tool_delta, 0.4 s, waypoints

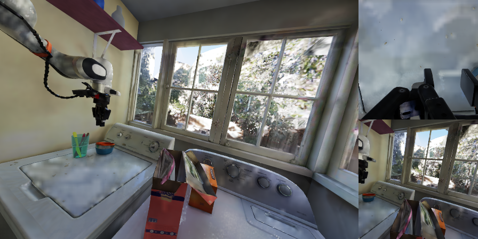R -428 150 573, 5 100 -1, -91 5 42, 36. Camera 418, 1 8 100, 99 -17 0

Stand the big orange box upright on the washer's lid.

R534332481495501477499
